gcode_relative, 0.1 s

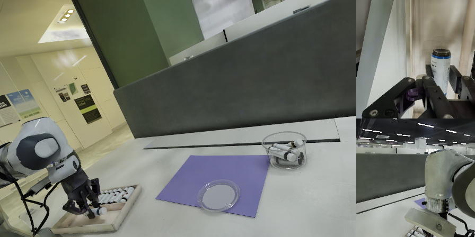R 354 299 42, 0 -2 -100, 95 31 0, 23. Camera 173 -336 375, 75 61 -25, 52 -78 -36

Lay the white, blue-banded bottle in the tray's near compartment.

G91 G1 X0.3 Y0.3 Z-2.6 A0.0 B0.0 C0.0 S0.2
